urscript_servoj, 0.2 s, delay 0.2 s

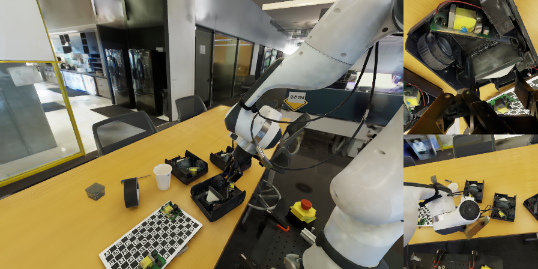R joints -26 -7 19 -160 66 157 -112, 403 -35 132, 29 29 -91, -68 73 2, 49. Camera 117 462 603, 59 -68 -42, -74 -67 4
servoj([-0.4472, -0.1201, 0.3241, -2.7942, 1.1580, 2.7344, -1.9473])
rq_move(105)

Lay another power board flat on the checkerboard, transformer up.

servoj([-0.5055, -0.1223, 0.1158, -2.8335, 1.5914, 2.5445, -2.4810])
rq_move(107)
